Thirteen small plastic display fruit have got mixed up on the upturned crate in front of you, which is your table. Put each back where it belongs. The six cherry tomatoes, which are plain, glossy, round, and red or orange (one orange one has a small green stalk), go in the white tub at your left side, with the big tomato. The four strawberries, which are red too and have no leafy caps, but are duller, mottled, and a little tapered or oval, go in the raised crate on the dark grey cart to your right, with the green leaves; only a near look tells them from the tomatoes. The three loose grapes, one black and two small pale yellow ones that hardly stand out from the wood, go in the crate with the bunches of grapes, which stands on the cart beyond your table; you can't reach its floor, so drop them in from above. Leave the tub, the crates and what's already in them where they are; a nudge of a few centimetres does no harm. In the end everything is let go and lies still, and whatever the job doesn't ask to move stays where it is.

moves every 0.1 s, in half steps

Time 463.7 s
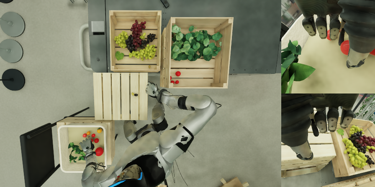C596 R518682235517598488408520534045e558605224 L400705132488596474448516584045e436627131

L498498492
L497498493
hold
hold
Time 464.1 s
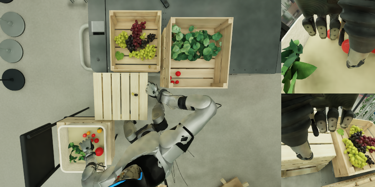C596 R518682235517598488408520534045e557606224 L400705131487595473447517583045e436626130

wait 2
R488514497497516505500 L500472500
R473528494495530511500 L500444500
R469534497494542513500 L504454517505502496500
R470530502496546514500 L507484538512504493500
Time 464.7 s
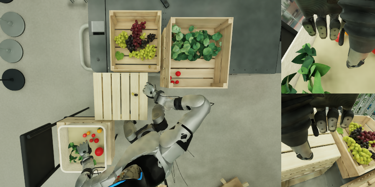C596 R513687233508598481414516548045e555613224 L399698130487595471448518583045e432618128

R470528502496546514495 L508488539509504494500
R468528501496546514495 L511478535505502496500
R468528498496546514500 L515472536504502498500
R468528498497546512500 L522476540505502496500
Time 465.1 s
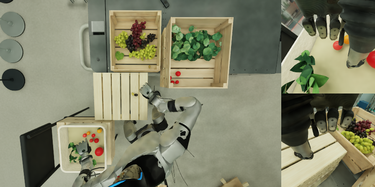C596 R506693230493597476429512569044e552623220 L400694134489596473448518584045e431613128

R468528498497546512500 L522474540507502497500
R468530498497546512500 L523474541507502497500
R470532495497546512500 L523476541507504497500
R470532495495546511500 L523478541505504496500
